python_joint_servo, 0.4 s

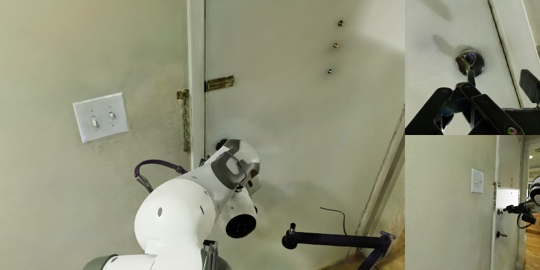R joints 8 9 -37 -117 138 154 -121, 658 -325 403, 93 -21 -29, 29 91 31, 54. Camera -130 -3 1146, 75 -26 -60, -33 -94 0
arm.servo_j([0.147, 0.162, -0.652, -2.034, 2.413, 2.696, -2.104])
arm.gripper.move(0.054)

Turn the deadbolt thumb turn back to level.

arm.servo_j([0.152, 0.354, -0.723, -1.903, 2.617, 2.638, -2.470])
